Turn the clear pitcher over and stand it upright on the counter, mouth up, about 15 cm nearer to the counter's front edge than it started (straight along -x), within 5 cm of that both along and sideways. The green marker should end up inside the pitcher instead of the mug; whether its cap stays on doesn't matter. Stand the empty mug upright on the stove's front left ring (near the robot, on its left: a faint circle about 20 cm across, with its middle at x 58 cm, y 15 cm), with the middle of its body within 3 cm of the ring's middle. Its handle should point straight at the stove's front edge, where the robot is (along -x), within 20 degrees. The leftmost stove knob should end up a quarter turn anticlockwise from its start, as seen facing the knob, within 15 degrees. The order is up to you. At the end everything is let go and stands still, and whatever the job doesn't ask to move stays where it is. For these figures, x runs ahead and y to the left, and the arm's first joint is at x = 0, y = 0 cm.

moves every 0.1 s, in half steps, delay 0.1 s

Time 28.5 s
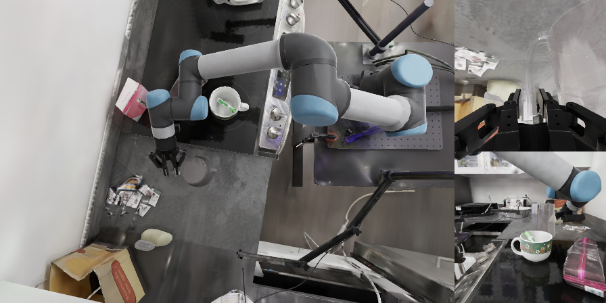C585 R448772254505557418600500507024

R500504500
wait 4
R500502500487500498500
R501500498473500496500
R498498499463500497500
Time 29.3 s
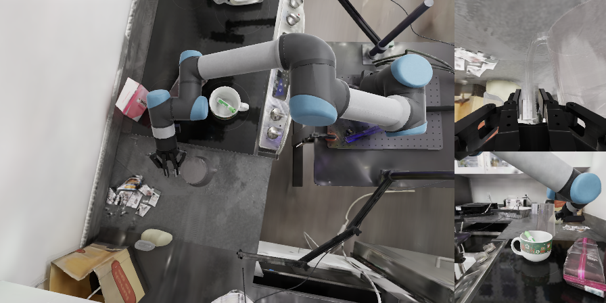C585 R448773254506554416600500507024

R498496499462500499500
R497496501462500499500
R499496502463500497500
R498496503465502498500
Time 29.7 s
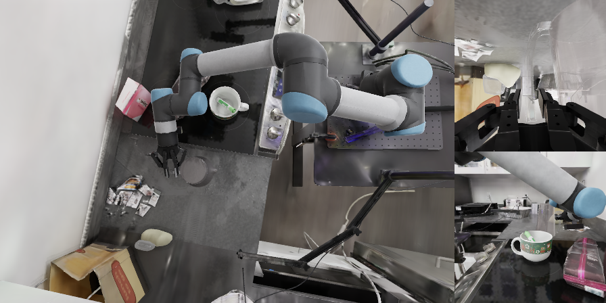C585 R448772254507532405600500507024

R498498503464502500500
R498498503476502500476
R496500502490500500476
R499500502500500500478
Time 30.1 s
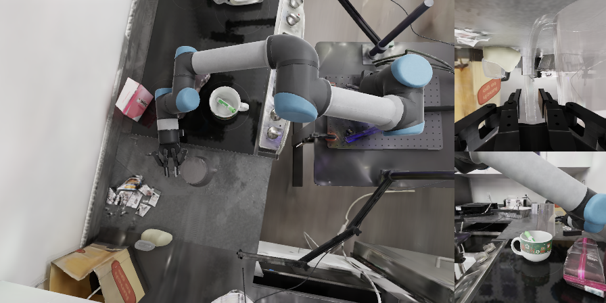C585 R448772254507514401600500507018

R499500502500500500487
R499498502500500500487
R499498502500500500487
hold
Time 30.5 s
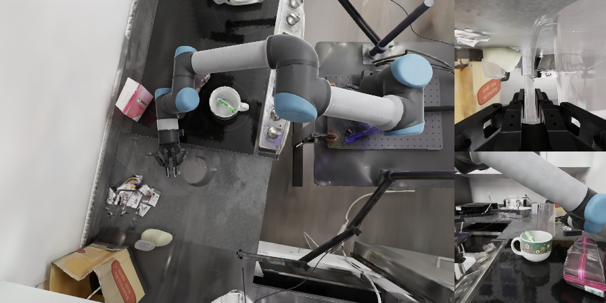C585 R448772254507514401600500507013

hold
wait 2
R500488500
R500476500
R500466500
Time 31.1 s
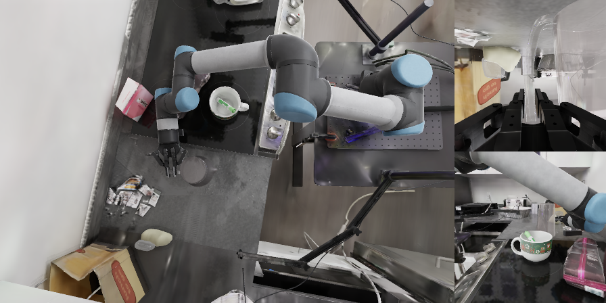C585 R448771254507514401600500507013

R499462502
R497460501
R498458499
R498468499
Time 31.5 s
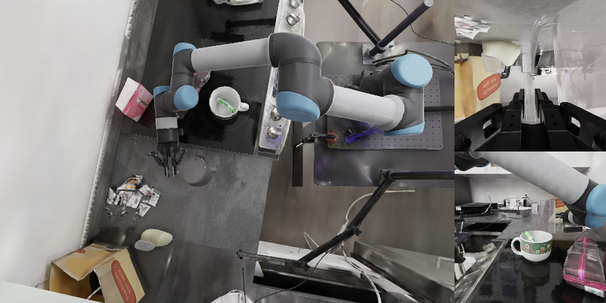C585 R448766254507514401600499507013

R500480500
R500488500
R498490499
R498488499
R498490499
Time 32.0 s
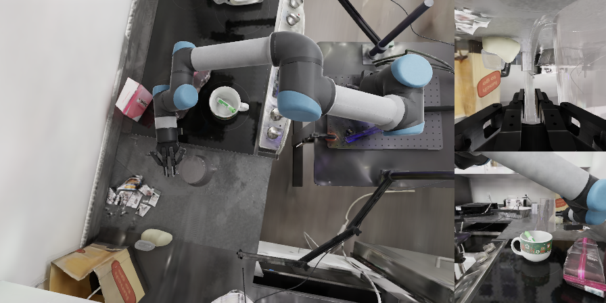C585 R448764254507514401600499507013

R500494500
hold
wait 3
R500498500503506453490
R500498500506514405490
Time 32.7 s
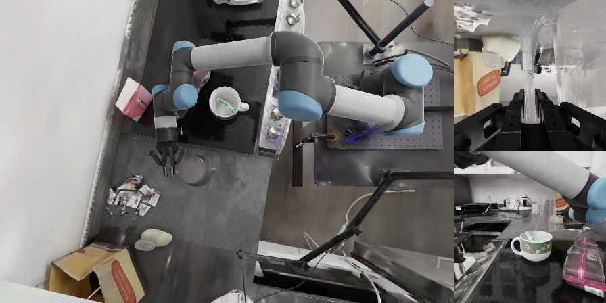C585 R448763254507514401600497506013

R500500500509518373490
R500504500509518373490
R500502500509518373490
R500504500509518373490
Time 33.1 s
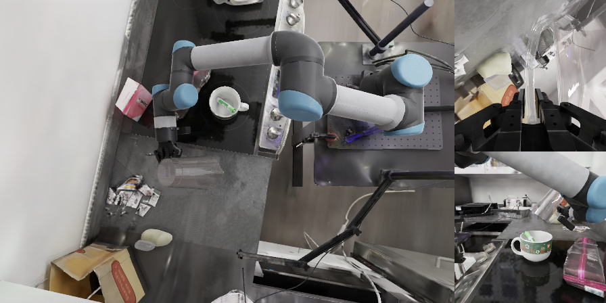C585 R448763254506514401572431495013

R500504500509518373490
R500504500509518373490
R500504500509518373490
R501504498509518373490
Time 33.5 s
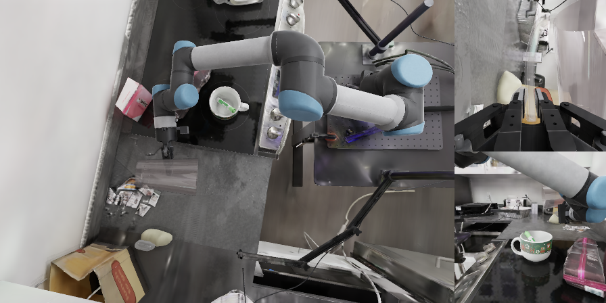C585 R448763254506514401497401486013

R501502498505510421490
R500502500501504467490
hold
R500506500
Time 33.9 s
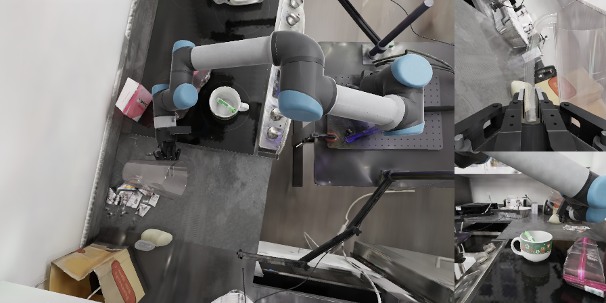C585 R448762254506514401454412485013

R500508500
R500508500
R500506500
R500504500
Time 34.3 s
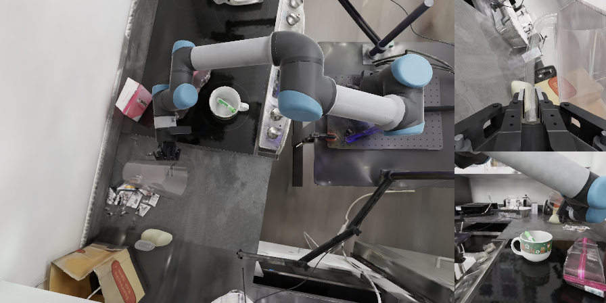C585 R448763254506514401454412485013

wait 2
R502500497
R502494487498502496490
R502484475493506493490
R502470461487510491490
R503460449482514488490
